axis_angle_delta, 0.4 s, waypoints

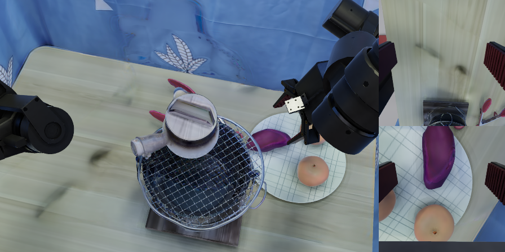R 551 -174 115, 8 26 -96, 88 44 20, 86. L 365 459 302, -1 -3 -100, 100 2 -1, 86. Camera -5 -47 1024, 49 9 -87, 17 -98 0

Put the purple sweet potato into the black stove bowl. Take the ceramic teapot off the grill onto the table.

right position: -0.7 1.2 -2.6; rotation: 0.81 0.53 -0.25 1.9
left position: 0.0 0.0 0.0; rotation: 0.88 -0.01 -0.47 0.1
